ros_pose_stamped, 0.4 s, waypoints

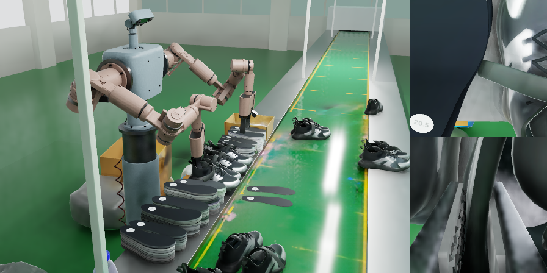R 311 -6 98, 0 18 -98, 24 -96 -17, 9. L 429 337 180, -5 0 -100, 0 -100 0, 81. Camera 948 -1676 890, -32 88 -34, 94 34 0
right_pose: {position: {x: 0.3106, y: -0.0065, z: 0.0981}, orientation: {x: -0.989, y: -0.120, z: -0.008, w: 0.088}}
right_gripper: {position: 0.0085}
left_pose: {position: {x: 0.4293, y: 0.3369, z: 0.1801}, orientation: {x: -1.000, y: 0.002, z: 0.027, w: 0.000}}
left_gripper: {position: 0.0814}

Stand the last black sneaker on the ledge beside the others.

right_pose: {position: {x: 0.2891, y: -0.0075, z: 0.0751}, orientation: {x: -0.988, y: -0.122, z: -0.011, w: 0.090}}
right_gripper: {position: 0.0000}
left_pose: {position: {x: 0.4293, y: 0.3369, z: 0.1800}, orientation: {x: -1.000, y: 0.002, z: 0.027, w: 0.000}}
left_gripper: {position: 0.0815}
